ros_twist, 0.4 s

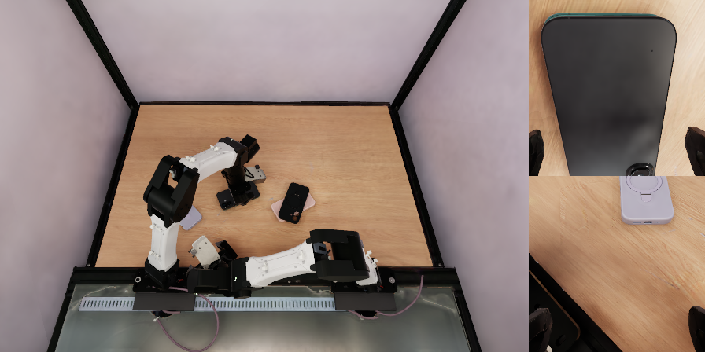R 60 183 77, 55 51 -66, 69 -73 2, 93. L 299 94 36, -7 -1 -100, -91 -41 7, 93. Camera -162 10 962, 49 -1 -87, 0 -100 1

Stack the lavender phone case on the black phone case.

right_twist: {linear: {x: 0.079, y: 0.038, z: -0.005}, angular: {x: 0.00, y: 0.00, z: 0.02}}
right_gripper: {position: 0.093}
left_twist: {linear: {x: -0.011, y: 0.112, z: 0.040}, angular: {x: 0.00, y: -0.02, z: 0.41}}
left_gripper: {position: 0.094}
